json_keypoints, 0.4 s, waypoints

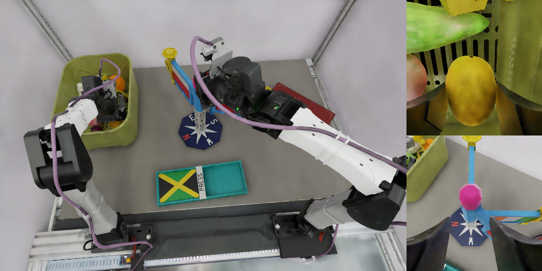R 366 -4 329, 81 45 -37, 49 -87 0, 58. L 456 359 57, 50 0 -86, 2 -100 1, 62. Camera -33 32 816, 45 -3 -89, -7 -100 -1
{"right": {"points": [268.7, -57.6, 373.7, 347.4, 30.4, 329.3, 385.1, -37.5, 329.5]}, "left": {"points": [395.9, 358.6, 160.6, 457.1, 318.3, 57.2, 455.6, 399.8, 56.7]}}

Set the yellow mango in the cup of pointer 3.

{"right": {"points": [268.7, -57.7, 373.7, 347.3, 30.6, 329.3, 385.2, -37.7, 329.5]}, "left": {"points": [393.0, 361.4, 180.2, 456.4, 342.0, 78.1, 455.6, 383.5, 78.1]}}
